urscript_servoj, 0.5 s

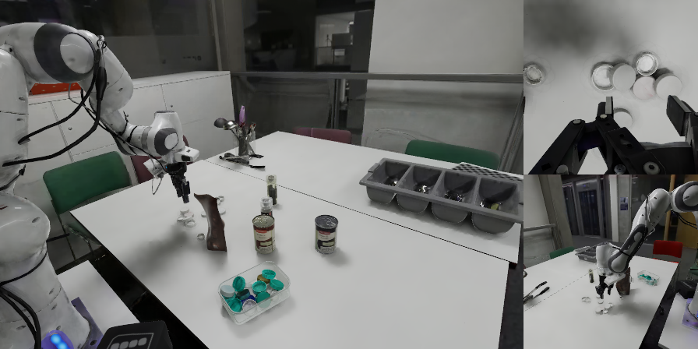R joints 16 21 9 -125 -4 148 39, 515 240 110, 2 2 -100, 19 98 2, 56. Camera 30 -659 636, 66 63 -42, 67 -74 -6
servoj([0.2747, 0.3587, 0.1579, -2.1862, -0.0716, 2.5768, 0.6873])
rq_move(91)

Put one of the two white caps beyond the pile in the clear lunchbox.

servoj([0.2490, 0.6027, 0.1590, -1.8226, -0.1217, 2.4241, 0.4441])
rq_move(93)
